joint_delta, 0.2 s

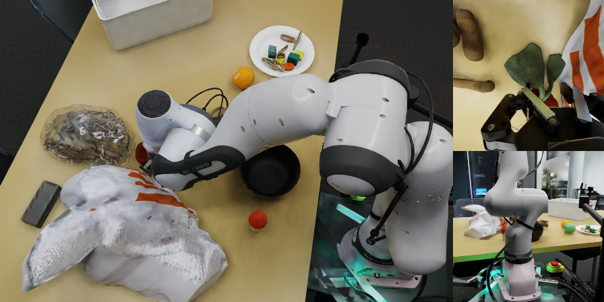R joints 11 18 -16 -121 3 146 13, 607 -59 53, 12 -5 -99, 36 93 0, 57. Camera 297 360 1074, 13 -44 -89, -96 -26 -1

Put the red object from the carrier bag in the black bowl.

R497513503501503525490496
